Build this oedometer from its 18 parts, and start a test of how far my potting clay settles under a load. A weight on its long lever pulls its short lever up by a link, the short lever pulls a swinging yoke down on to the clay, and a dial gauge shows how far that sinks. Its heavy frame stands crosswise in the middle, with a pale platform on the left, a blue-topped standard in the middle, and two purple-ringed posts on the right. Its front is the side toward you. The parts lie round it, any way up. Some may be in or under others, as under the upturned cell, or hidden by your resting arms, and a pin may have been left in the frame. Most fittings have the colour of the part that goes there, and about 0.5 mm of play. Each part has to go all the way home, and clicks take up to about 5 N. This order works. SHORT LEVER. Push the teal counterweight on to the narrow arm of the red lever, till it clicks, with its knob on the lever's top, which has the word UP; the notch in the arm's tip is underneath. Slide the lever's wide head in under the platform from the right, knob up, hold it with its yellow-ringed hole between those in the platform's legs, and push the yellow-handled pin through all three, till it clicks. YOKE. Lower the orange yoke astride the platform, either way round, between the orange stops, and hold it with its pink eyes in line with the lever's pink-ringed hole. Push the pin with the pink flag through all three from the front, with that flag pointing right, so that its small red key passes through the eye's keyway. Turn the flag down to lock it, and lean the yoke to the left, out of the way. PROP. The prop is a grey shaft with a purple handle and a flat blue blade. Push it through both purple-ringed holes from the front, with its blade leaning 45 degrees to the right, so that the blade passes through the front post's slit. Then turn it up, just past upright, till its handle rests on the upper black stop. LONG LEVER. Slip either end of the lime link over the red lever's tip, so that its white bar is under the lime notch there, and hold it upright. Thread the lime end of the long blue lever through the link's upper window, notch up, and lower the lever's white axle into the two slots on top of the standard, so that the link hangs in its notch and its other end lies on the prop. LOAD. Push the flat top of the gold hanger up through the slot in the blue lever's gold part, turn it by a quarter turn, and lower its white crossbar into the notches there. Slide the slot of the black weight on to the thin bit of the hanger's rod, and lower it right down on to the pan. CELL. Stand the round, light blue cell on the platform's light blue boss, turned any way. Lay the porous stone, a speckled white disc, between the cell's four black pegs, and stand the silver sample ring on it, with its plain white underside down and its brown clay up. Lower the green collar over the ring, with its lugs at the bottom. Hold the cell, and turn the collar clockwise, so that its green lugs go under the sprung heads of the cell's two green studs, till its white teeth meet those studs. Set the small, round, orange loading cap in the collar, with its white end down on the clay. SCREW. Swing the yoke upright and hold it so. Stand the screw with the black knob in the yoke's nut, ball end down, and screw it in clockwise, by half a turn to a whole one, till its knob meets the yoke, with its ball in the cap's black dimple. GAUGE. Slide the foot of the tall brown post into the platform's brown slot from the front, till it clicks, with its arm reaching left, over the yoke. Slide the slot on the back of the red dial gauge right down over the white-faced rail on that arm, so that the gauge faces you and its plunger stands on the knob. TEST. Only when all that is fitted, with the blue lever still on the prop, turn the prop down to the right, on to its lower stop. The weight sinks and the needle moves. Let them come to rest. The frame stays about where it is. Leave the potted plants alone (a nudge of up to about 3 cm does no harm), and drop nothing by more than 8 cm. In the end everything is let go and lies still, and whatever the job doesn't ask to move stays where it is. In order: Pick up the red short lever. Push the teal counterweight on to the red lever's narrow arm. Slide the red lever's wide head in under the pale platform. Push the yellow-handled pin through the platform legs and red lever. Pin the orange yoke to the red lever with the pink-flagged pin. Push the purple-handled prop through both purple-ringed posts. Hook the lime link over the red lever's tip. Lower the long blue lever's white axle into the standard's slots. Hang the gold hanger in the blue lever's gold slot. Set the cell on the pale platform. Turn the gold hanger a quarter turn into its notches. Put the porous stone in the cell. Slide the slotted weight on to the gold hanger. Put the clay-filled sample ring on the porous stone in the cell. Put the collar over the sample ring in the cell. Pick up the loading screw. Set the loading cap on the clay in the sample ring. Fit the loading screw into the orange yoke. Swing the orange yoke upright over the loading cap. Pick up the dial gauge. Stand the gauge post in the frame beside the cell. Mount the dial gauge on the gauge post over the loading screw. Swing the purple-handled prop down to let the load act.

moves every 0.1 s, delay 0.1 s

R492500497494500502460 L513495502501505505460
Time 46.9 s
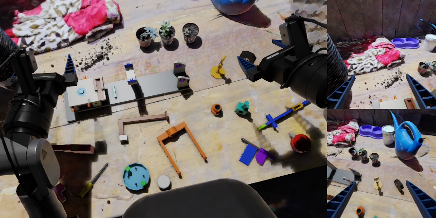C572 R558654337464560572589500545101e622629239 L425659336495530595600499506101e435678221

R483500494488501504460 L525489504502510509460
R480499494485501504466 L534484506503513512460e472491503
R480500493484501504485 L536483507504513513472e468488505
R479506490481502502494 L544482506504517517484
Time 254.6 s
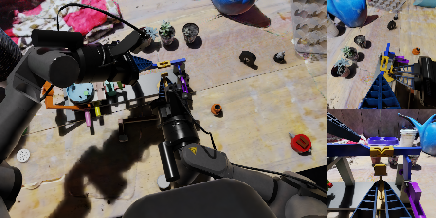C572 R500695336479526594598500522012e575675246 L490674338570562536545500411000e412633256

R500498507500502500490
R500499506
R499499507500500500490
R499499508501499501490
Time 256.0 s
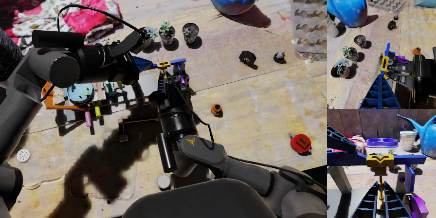C572 R499693341479526594598500522012e573674249 L490675338570561536545501411000e412633256

R500496500 L500504499
R501498500 L499503499
L499503499
L499503499
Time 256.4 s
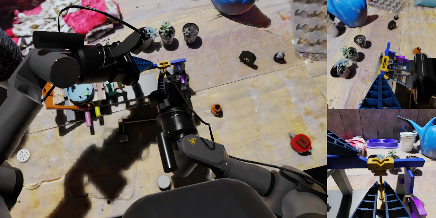C572 R499692341479526594598500522012e573674249 L490675338570561536545501411000e412633256

L499503499
L499503499
L499503499
L499502499
L499502499
R500497500499500503490 L499502499
R499495500498500505490 L499502499
R499493500499500506490 L499502499
R498493500499500506490 L499502499
R499494500499500505490 L499502499
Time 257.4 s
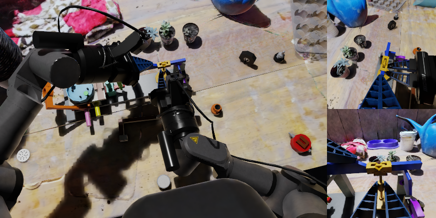C572 R499690341478526594597506521012e574674249 L490675338570561536545501411000e412633256

R499495500499500503490 L499502499
R500496500 L499503499
R500496500 L499503499
R499496500 L499502499
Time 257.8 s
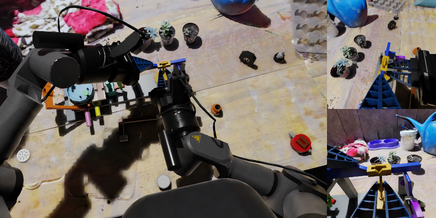C572 R499689340477527593597510521012e574674249 L490675338570561536545501411000e412633256

R498498500 L499502499
R498498500501500499490 L499502499
R498497500501500498490 L499502499
R499496501501500496490 L499502499
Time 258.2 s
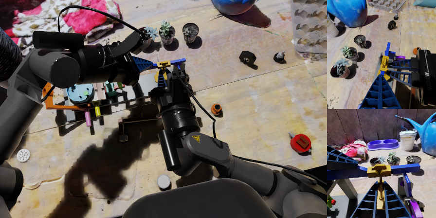C572 R499688340477527594597509521012e574674249 L490675338570561536545501411000e412633256

R499495501502499494490 L499502499
R499492501502499495490 L499503499
R499490501502499496490 L499503499
R499490501 L499503499
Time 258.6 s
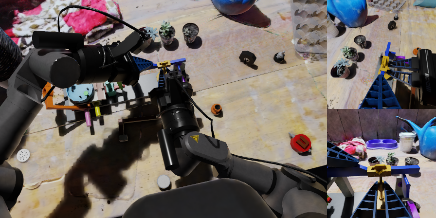C572 R500688340479528594598501521012e574673250 L490675338571561536545501411000e412633256

R498489501 L499504498
R500500500500500500490 L499505498
R500500500 L498505498
L498505498
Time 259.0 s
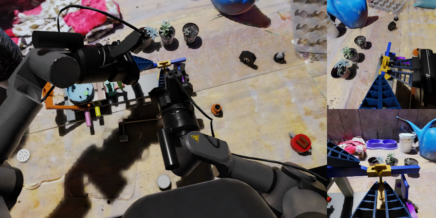C572 R500687340479529594598500521012e574673251 L490674338571560537545501411000e412633256

L498504498
L498504498
R499500501 L498504498
R498502502502499501490 L498504498
R497503501502499504490 L498504498
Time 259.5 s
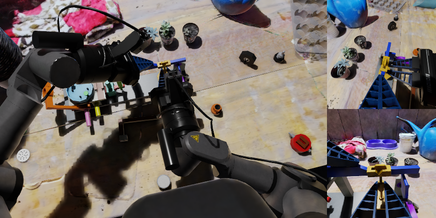C572 R500688341479528594598500522012e574673251 L490675338571561536545501411000e412633256

R497503500501500505490 L499504498
R497502500499500506490 L499503499
R497501500498500507490 L499502499
R498501499499500504490 L499502499
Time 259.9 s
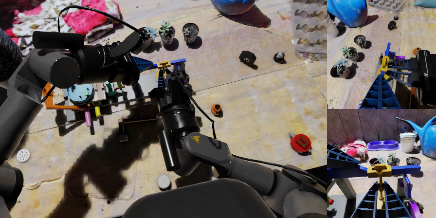C572 R499688341477526594597507522012e574674249 L490675338571561536545501411000e412633256

L499502499
L499502499
L499502499
L499502499
L499502499
L499502499
L499502499
L499502499
L499502499
R499500500499500501490 L499502499
R498499500 L499502499
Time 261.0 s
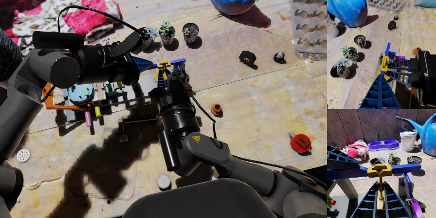C572 R498689340476526594597510522012e574674249 L490675338571561536545501411000e412633256

R499498500 L499502499
R499497500 L499502499
R500496500500500499490 L499502499
R501495501501500497490 L499502499
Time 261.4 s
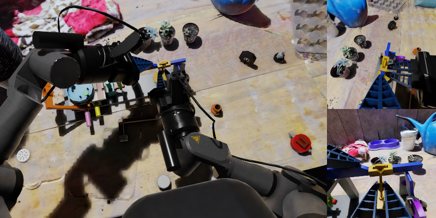C572 R498689340476527593597510522012e574674249 L490675338571561536545501411000e412633256

R501495501502500496490 L499502499
R501494501502500495490 L499502499
R501492502502500495490 L499502499
R501490502502500496490 L499502499
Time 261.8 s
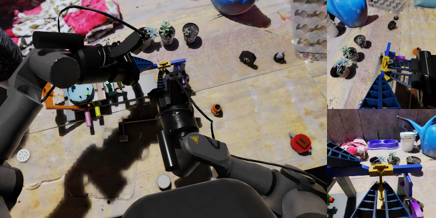C572 R499688340478527594598504522012e574674250 L490675338571561536545501411000e412633256

R501488502502500497490 L499502499
R500500500500500500490 L499502499
R500500500500500500490 L499502499
L499502499
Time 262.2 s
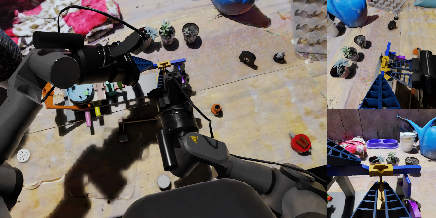C572 R499688340479528594598501521011e573674250 L490675338571561536545501411000e412633256

L499502499
L499502499
L499502499
R500498500501500498490 L499502499
R500498501502500497490 L499502499
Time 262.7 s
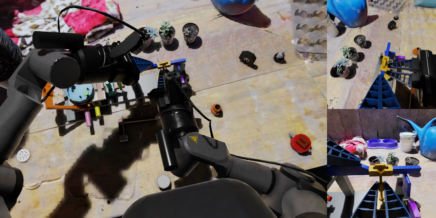C572 R499688340480528594598500521011e573674250 L490675338571561536545501411000e412633256

R501498502503500496490 L499502499
R501498502504500496490 L499502499
R501498502503500497490 L499502499
L499502499
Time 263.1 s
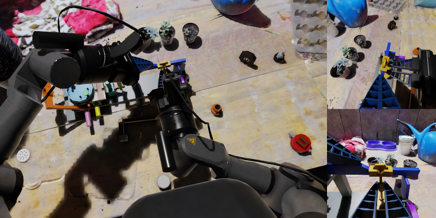C572 R500688340481526595598494521011e573673251 L490675338571561536545501411000e412633256

L499502499
R501499500 L499502499
R501498500 L499502499
R501496501 L499502499
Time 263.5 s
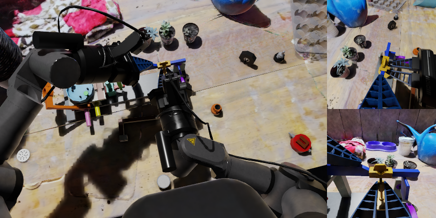C572 R500687341481525595597494521011e573673251 L490675338571561536545501411000e412633256

R501495501 L499502499
R502494501 L499502499
R501495501500500501490 L499502499
R501495501500500502490 L499502499
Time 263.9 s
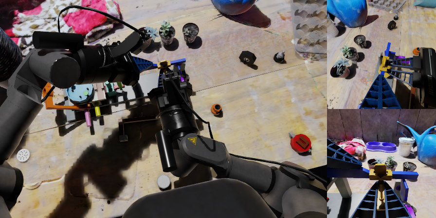C572 R500686340481525595597494522011e574673251 L490675338571561536545501411000e412633256

R501495501499501503490 L499502499
R500495500499501504490 L499502499
R500497500 L499502499
R500498500 L499502499
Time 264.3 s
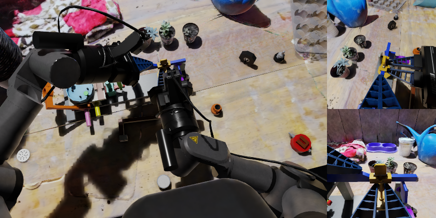C572 R499684341480525595598498521011e574673251 L490675338571561536545501411000e412633256

R501497500 L499502499
R501496500 L499502499
R500500500 L499502499
R500500500 L499502499
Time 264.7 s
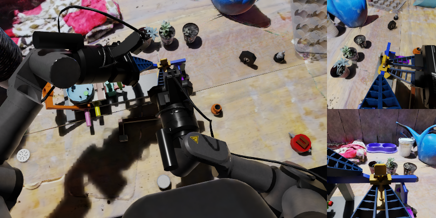C572 R499683340480525595598498521011e574673252 L490675338571561536545501411000e412633256

L499502499
L499502499
L499502499
L499502499
L499502499
L499502499
L499502499
L499502499
L499502499
L499502499
R499501500501493501490 L499502499
R499501500501486502490 L499502499
R503501501501485501490 L499502499
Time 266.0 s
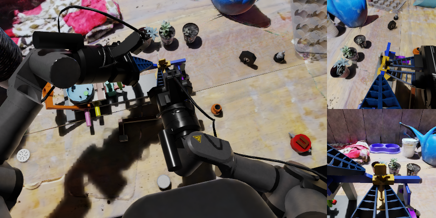C572 R498683340473524593596500528011e577672252 L490675338571561536545501411000e412633256

R502501501502485500490 L499502499
R501501501501484500490 L499502499
R502501501500484499490 L499502499
R502502501500488499490 L499502499
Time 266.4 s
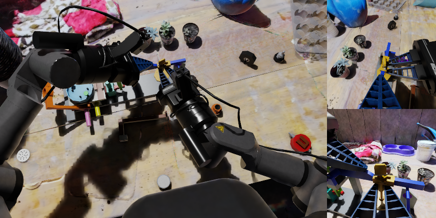C572 R498683340452523584587501550011e590664254 L490675338571561536545501411000e412633256

R502503501500493499490 L499502499
R502503501500497500490 L499502499
R502502501 L499502499
R502501501 L499502499
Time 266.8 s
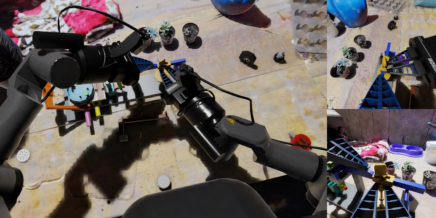C572 R498684340444523580582501558011e596660255 L490675338571561536545501411000e412633256

L499502499
L499502499
L499502499
L499502499
L499502499
L499502499
L499502499
R500500500500500500514 L499502499
R500500500500500500509 L499502499
R500500500500500500507 L499502499
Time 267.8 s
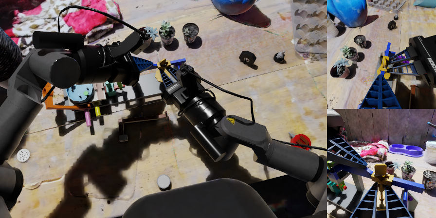C572 R498684340444523579582501558016e596660255 L490675338571561536545501411000e412633256

L499502499
L499502499
L499502499
R507498492 L496489499
R513495483 L493476499
R514492478498499499500 L494457501500499500500
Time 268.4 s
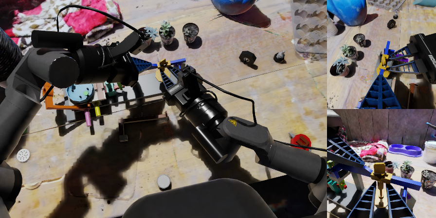C572 R500683338444523580582500557019e598658254 L489674337570562535545500411000e412632256

R512491478495499497500 L499444502500498499500
R506488486492499494500 L500439502500497500500
R499485492489499492500 L500438501500497501500
R496480499488498491500 L490442495498496503540
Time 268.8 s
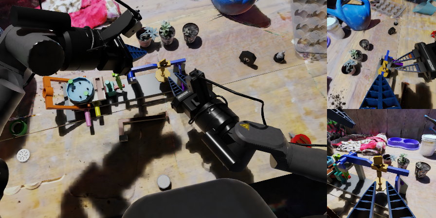C572 R506681332447535577583501556019e604650257 L487655337568564536549497413000e409622257

R494478500487498490500 L480447489496494504540
R495477502487498489515 L467462483495492505540
R493476502487498490515 L461474478495491505530
R495477506485499489509 L455486475494491506517
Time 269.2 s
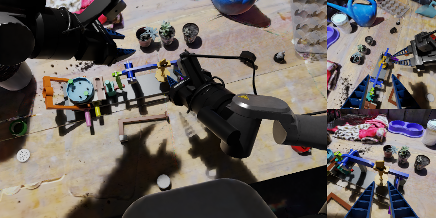C572 R505676331454560566582501557029e600635272 L476640331559572537558494419049e405609254

R494476507484499488500 L455491474493491506507
R491478510485499489500 L454494473493491506500
R489483510485499489500 L454495473493491505500
R489489510486499490500 L454496473493491505500e483493477
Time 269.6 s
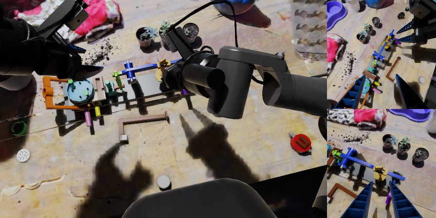C572 R505670333467581548582500557033e589623284 L457638320547581535569491428060e397604245

R489491509487499492500 L454496474493491506500e486494478
R491495508489500493500 L454496474493491506500
R491497507491500494500 L454496474493491506500
R491499506492499494500 L455497474493491506500
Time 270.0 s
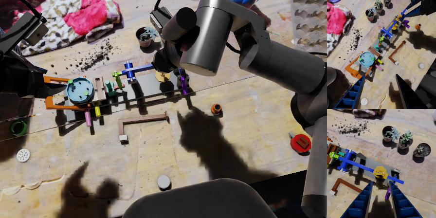C572 R502668337478592532582500558033e574618290 L437638308535589530579490440060e391600235

R492499507491499494500 L454497473493490505500
R494499504495500497500 L453497473493490505500
R496499501 L453497474492490506500
R498501499 L454498474492491506500
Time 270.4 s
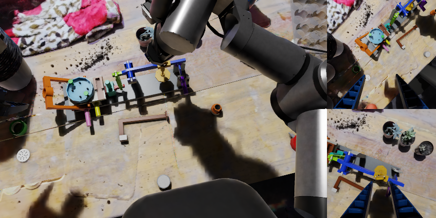C572 R500667339484596523582500557033e565615292 L418638296523594523587490452060e387596226

R498501499e501492500 L454499474493490506500e497487480
R498501499e501491500 L456508476493490506500e496490479
L459515477493491506500
L469529483494492505500
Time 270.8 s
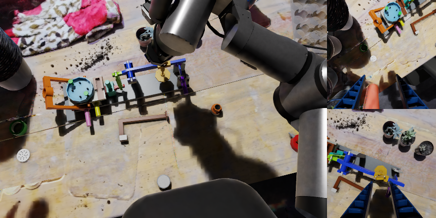C572 R500668339484596524582500558033e565613292 L399640285512598514594494466060e386593219

L477540487495493504500
L488549492496495503500
L494551496497496503500
L499554497497497502500
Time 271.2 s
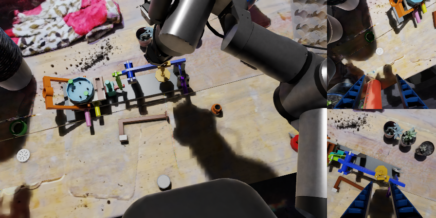C572 R500668338484596523582500558033e565613292 L390657281505600508597497475060e384596215

L502554499497498502500
L503551499497498501500
Re501493500 L503548500498498501500
Re501493500 L502542500498498501500
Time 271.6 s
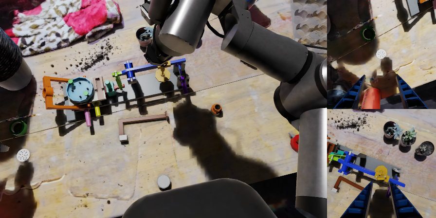C572 R500668338483596523582500558033e565613292 L390679280501600504598499480060e384601216

R501499501 L504538500
L503530502499499500500
L502526502
L502523503500499501500
